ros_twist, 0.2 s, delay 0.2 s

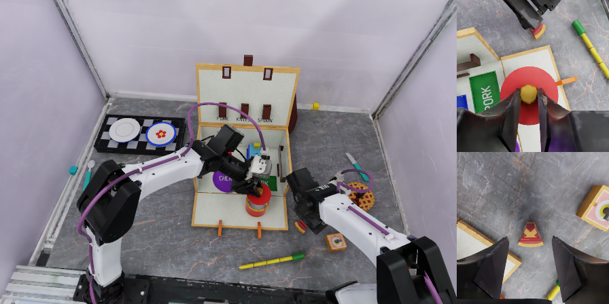R 248 -248 60, 34 -38 -86, -75 -66 0, 56. L 287 -83 138, -19 -85 -50, -98 22 0, 21. Camera -83 -12 884, 55 3 -83, 8 -100 2

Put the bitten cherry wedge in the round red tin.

right_twist: {linear: {x: -0.003, y: -0.003, z: -0.030}, angular: {x: 0.00, y: 0.00, z: 0.00}}
right_gripper: {position: 0.056}
left_twist: {linear: {x: 0.000, y: 0.000, z: 0.000}, angular: {x: 0.00, y: 0.00, z: 0.00}}
left_gripper: {position: 0.000}
